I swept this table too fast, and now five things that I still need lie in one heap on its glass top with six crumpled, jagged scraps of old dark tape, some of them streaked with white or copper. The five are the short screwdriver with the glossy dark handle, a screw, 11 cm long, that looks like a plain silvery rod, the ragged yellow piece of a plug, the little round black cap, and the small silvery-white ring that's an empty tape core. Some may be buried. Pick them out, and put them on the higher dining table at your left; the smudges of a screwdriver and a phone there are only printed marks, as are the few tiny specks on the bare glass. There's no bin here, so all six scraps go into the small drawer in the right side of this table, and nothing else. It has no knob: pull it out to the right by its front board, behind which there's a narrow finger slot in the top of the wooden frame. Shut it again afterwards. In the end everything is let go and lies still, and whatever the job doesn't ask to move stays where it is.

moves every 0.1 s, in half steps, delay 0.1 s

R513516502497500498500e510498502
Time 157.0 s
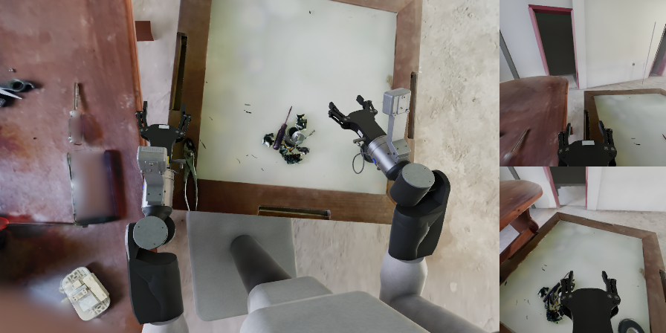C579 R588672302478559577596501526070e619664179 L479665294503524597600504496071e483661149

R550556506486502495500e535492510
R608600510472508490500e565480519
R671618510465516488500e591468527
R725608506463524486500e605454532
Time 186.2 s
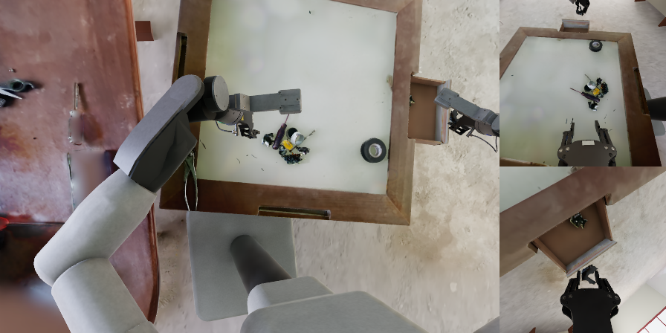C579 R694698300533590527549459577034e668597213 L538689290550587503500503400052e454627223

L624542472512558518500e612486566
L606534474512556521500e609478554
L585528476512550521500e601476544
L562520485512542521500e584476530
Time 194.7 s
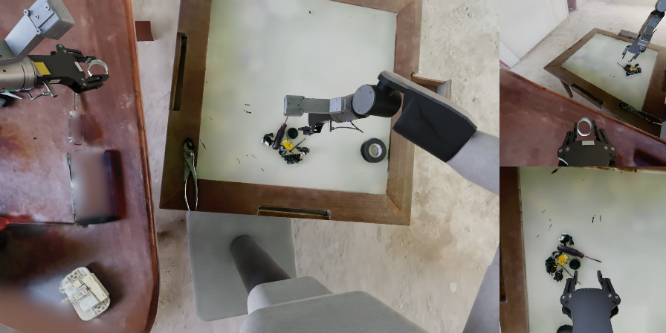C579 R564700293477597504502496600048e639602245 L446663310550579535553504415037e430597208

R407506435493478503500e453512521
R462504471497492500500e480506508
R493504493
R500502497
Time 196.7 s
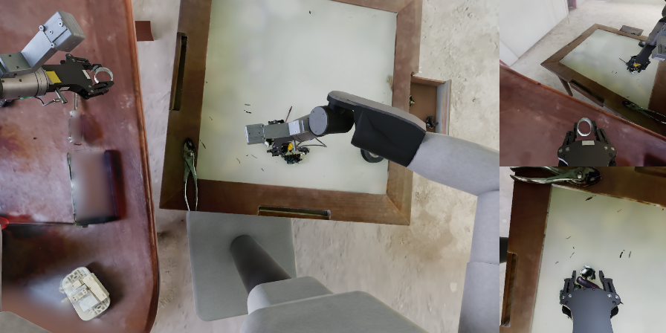C579 R547709281475597497490500599056e627609250 L446674310550579535553504415037e431601210

R500518503 L501524498
R500510503500498500495 L502512501502500501514
R500504503500500500495 L502506501502500501514
R500500503502500501490 L503502500500500500510
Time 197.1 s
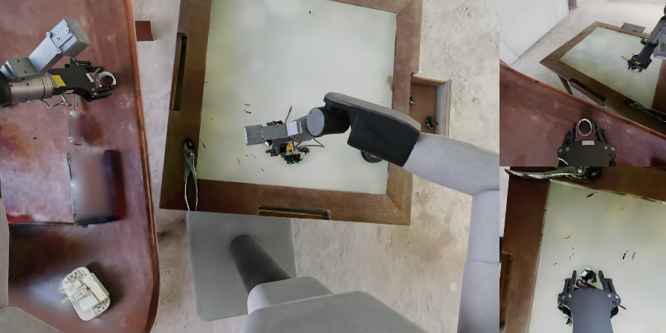C579 R547712281475597497489501599053e626610250 L446678310550579535553504415044e432602211

R500500503502500501490
R500498503500500500490
R500498503500500500490
R499498504502500501490
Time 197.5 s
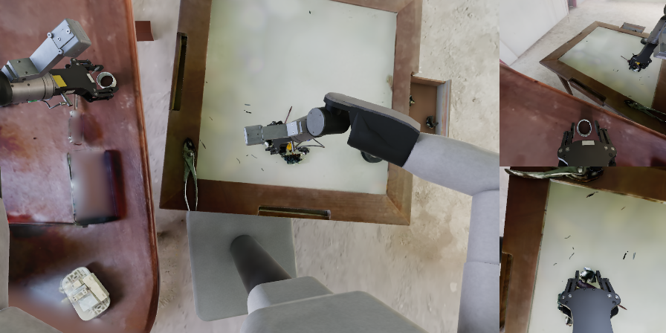C579 R547712281474597496489501599040e626610250 L446678310550579535553504415050e432602211

R499498504502500501490
R500500500500500500490
R500500500500500500490
R500500500500500500490
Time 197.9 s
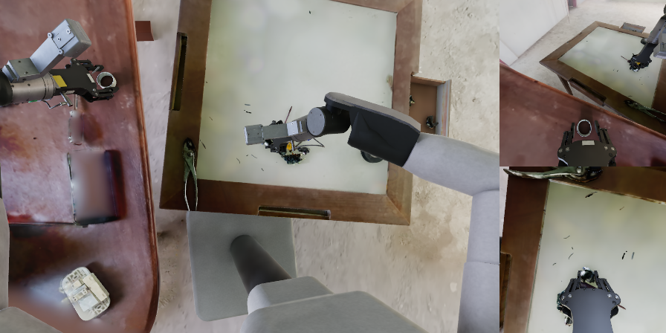C579 R547712282474597497489500599031e627610250 L446679310550579535553504415050e432602211

R500500500500500500495
R500500500500500500495
R500482500500500500495 L500472500
R500464500500500500505 L500446500
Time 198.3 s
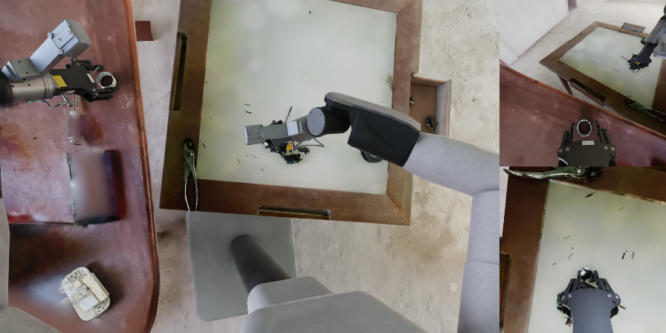C579 R547712281474597497489500599031e627609250 L446678310550579535553504415050e431602210

R505434503500502500500 L514424500499490502500
R510414502501506498500 L530418499496480502500
R531422505501514498500 L541432497498482503500
R548442502501518498500 L539452496498484503500
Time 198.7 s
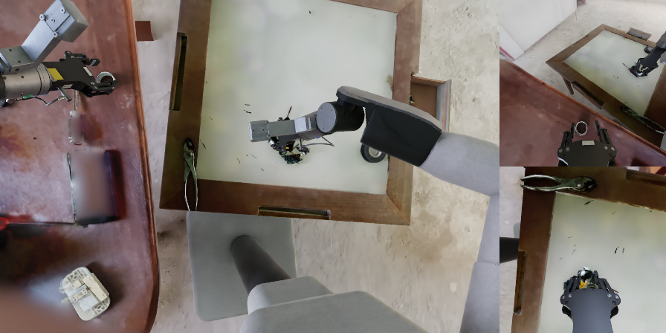C579 R549699281476597497493501600031e631604249 L449665310545581538562502422050e428596205

R557456503501522496500 L536466494495484504500e493478485
R536468501501514498500 L526474498496488502500e497482493
R529474503501512498500 L521480498498492503500
R532478500500514497500 L517484497498490503500
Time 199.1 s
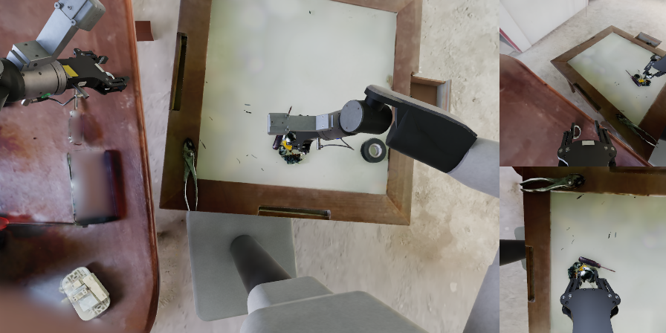C579 R558691281478597501505500600031e640600245 L455659309538583539570501429050e426592201

R528478502500512500500 L520480499497492500500
R524482500500510500500 L516482501500494500500
R520486502501508498500e512480494 L513486502500494500500
R514488500500506500500e508478496 L510488500
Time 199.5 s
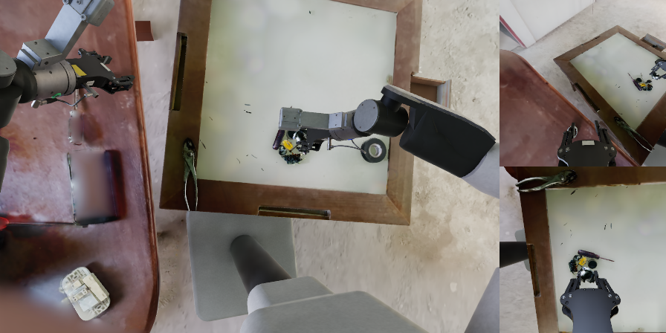C579 R563687281479598502513501599031e644598242 L458657308535585540575501434050e426592201

R516490501501504498500 L509488501500498500500
R514492500500504497500 L509490501499496502500
R513492499498504499500 L509490501
R513492499500506500500 L510488502502496501500
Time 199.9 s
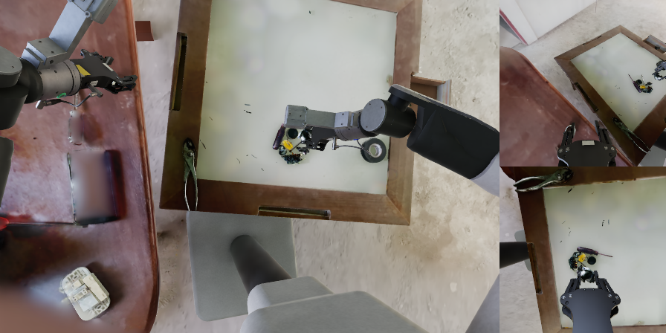C579 R566685282480598503516500599031e645596242 L459656308533585540577500436050e426591201

R508494499 L508490503
R501498498e499484502 L504494501
Re496484502
hold
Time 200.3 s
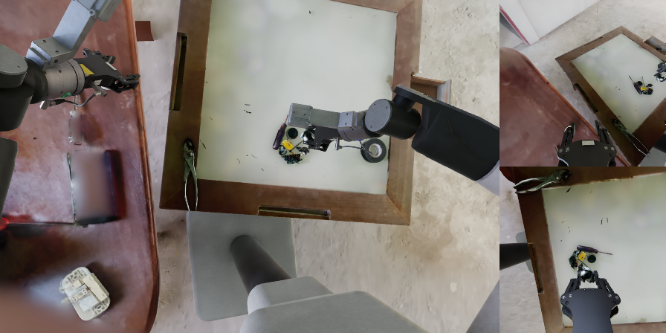C579 R567684281479598503519501598031e647594241 L461654308532585541578501437050e426591201

hold
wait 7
R525504517500510500500e507496493
R593518555501534498500e530494475
R691532600502566497500e560492446
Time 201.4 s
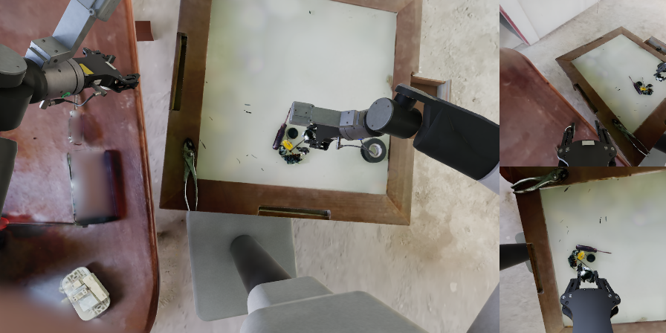C579 R568685282480598503520501598031e647593241 L461654308532585541578501437050e426591201

R784542614506594495500e577492422
R699526569506562495500e551496445
R732524538506568495500e550498435
R814528520511594495500e559500412
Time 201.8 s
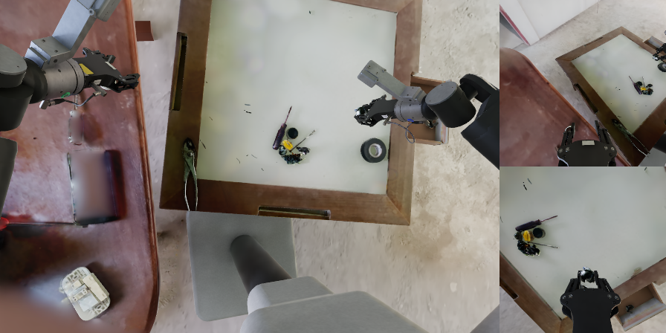C579 R610691300487598515564496577031e658592229 L461654308532585541578501437050e426591201

R752524503507568490500e543502432
R714520467506558492500e532504440
R724516452509564494500e532506434
R707518438504556491500e527508441
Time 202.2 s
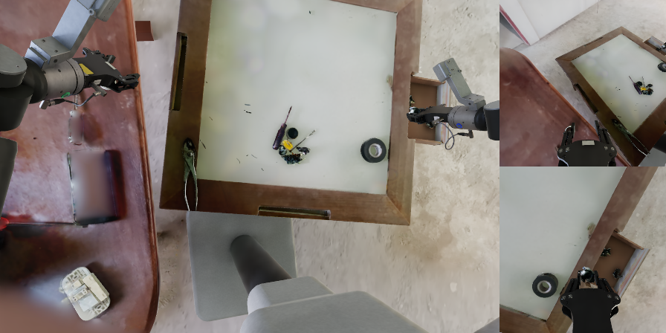C579 R656695303499597525593491537031e667592216 L461654308532585541578501437050e426591201

R579506470502522497500e510504475
R512500496
hold
hold
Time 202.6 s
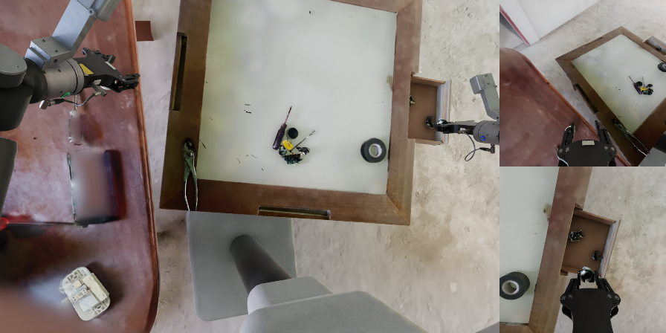C579 R682698295510596526598487514031e670593209 L461654308532585541578501437050e426591201

hold
L508504503e503500507
L527512514e509502521
L556526525497504500500e519504543
L585540533496504502500e531508561
L611552536495504504500e542514573
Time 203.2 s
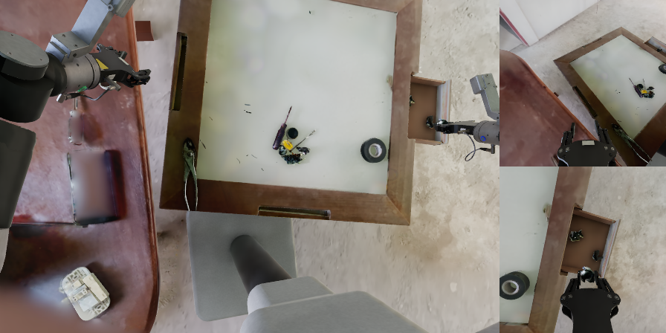C579 R682698295510596526598487513031e670593209 L468657312532585541578501437050e429592206

L636566532493506503500e555520582
L658574523492506504500e568526587
L669584506491508506500e581532586
L685588488488510506500e592536582
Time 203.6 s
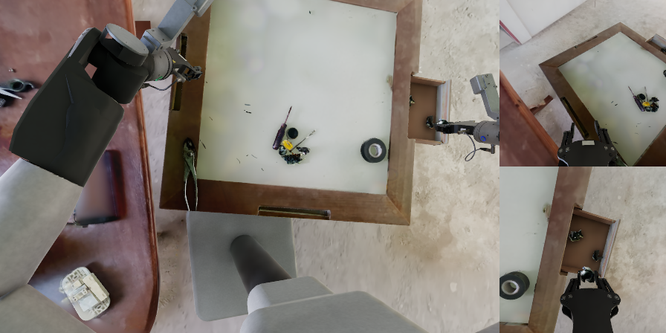C579 R682698295510596526598487513031e670593209 L496669319531587537576501435050e441596223

L687590467487510508500e604540575
L692586446487512508500e611544565
L684582429488512511500e614546553
L676574416488512511500e616544540
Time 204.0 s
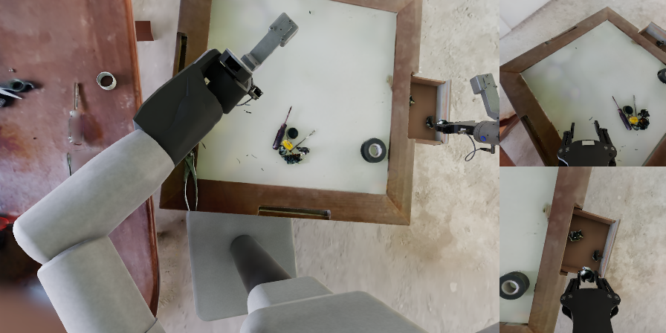C579 R682698295510596526598487513031e670593209 L533686313527592529572500431050e461604237

L664562405489514509500e613540528
L641550403490514510500e603534516
L619538407490514510500e590528507
L596526418494512508500e575522501
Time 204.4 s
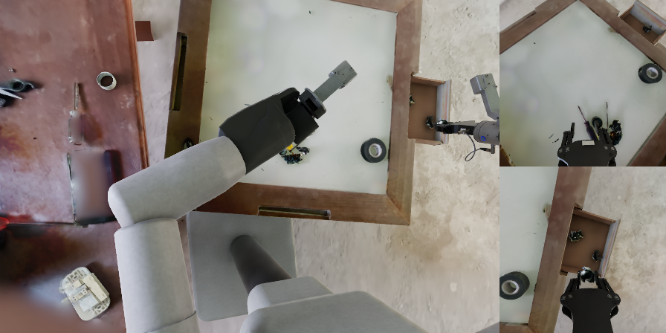C579 R682698295510596526598487513031e670593209 L564698295523595520567500425050e482612242

L571518437497508505500e554516499
L540512460498506503500e533510499
L515506486e513504499
hold
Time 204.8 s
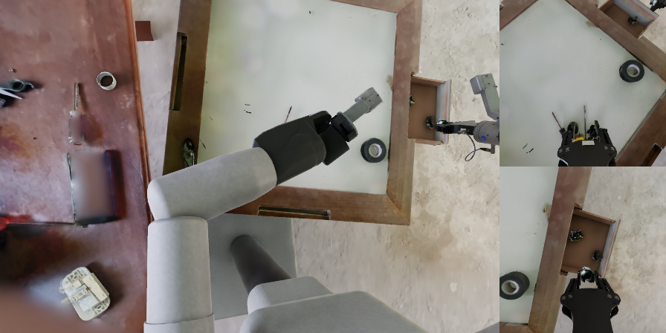C579 R682698295510596526598487513031e670593209 L577701284521596517563500422050e492615242

hold
hold
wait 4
R502516501500500500490 L498506499500500500493
R502534501 L500514497500500500493
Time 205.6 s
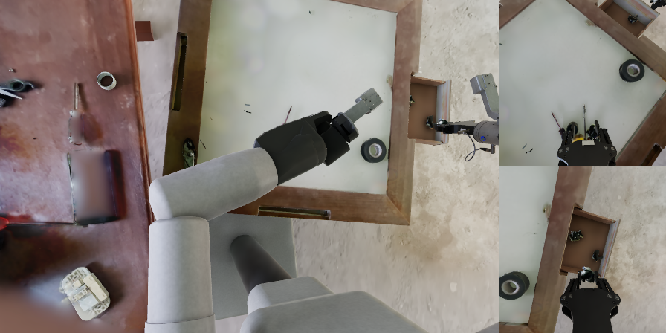C579 R682698295509596526598487513031e670593209 L577701284520597516562500422049e493615242

R503546500 L501518498500500500486
R503550500 L501518498500500500486
R503550500 L502524501500500500486e510496502
R502550497e489528522 L502532501500498500489e514498500
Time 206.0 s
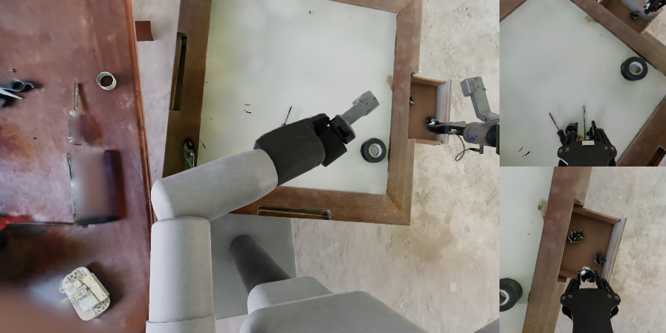C579 R682707296509596527598487513031e668595214 L577705283520597516562500422032e494616242

R502550497e489532519 L499530504500498500494
R501552498 L500530503
R501552498 L500526503
R500550500 L502522501
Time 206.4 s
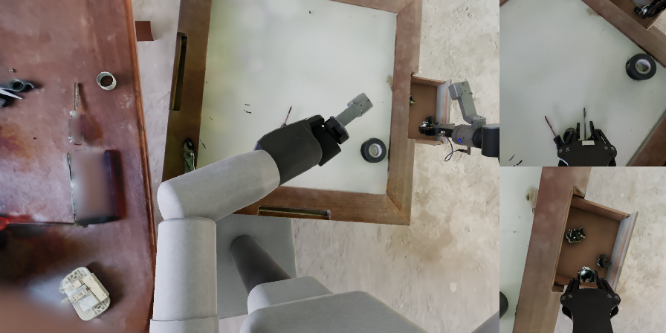C579 R683716296509596527598487513031e665600218 L577711284520597516563500422024e496617242

R501530498 L502516501500500500493
R500512497 L502512501500500500493
R500502500498500499514 L502506501500500500487
R499500502498500499514 L498504499500500500489
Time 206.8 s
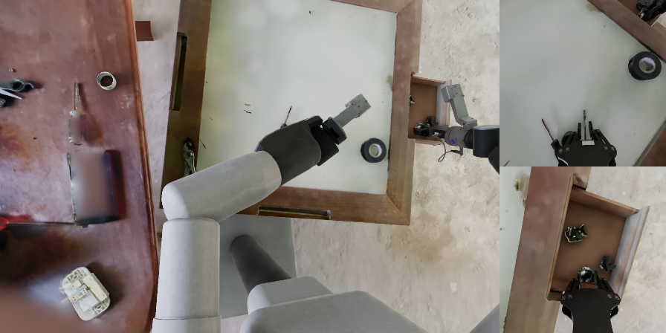C579 R683721296510596526598487514032e663602221 L577714284520597516563500422016e498618241

R502500501500500500511 L497502500500500500492
L499500502500500500495
L500500503502500501495
hold
